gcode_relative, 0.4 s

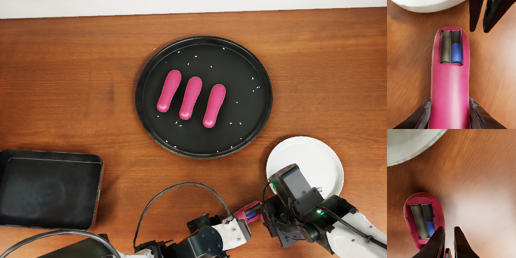R 159 -102 42, 10 32 -94, -90 -37 -23, 9. L 150 -16 29, 47 -60 -64, -87 -45 -21, 31. Camera 29 37 925, 37 3 -93, 0 -100 -3

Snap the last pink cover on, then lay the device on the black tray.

T1 G91 G1 X6.7 Y-16.8 Z6.5 A-3.2 B-3.1 C8.4 S10.2
T2 G91 G1 X-0.4 Y-0.2 Z-0.2 A0.0 B0.0 C0.0 S17.6
